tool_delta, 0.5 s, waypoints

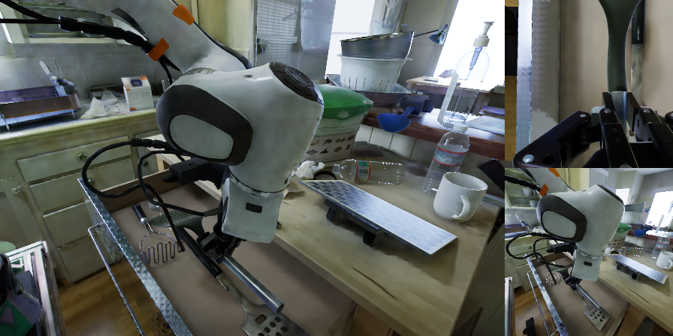R -46 365 352, -28 94 20, 72 7 69, 17. Camera 389, 1 46 89, 100 -2 0

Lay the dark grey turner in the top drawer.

R455499615499501499483
